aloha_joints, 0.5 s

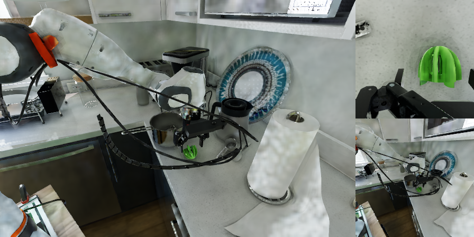R joints 1 23 -22 -106 11 128 -87, 603 -203 40, 0 -1 -100, -88 48 0, 87. Camera 145 -545 549, 63 57 -53, 66 -75 -2
[0.020, 0.401, -0.377, -1.849, 0.186, 2.229, -1.527, 1.00]

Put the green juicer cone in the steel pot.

[0.018, 0.409, -0.369, -1.886, 0.199, 2.276, -1.539, 1.00]
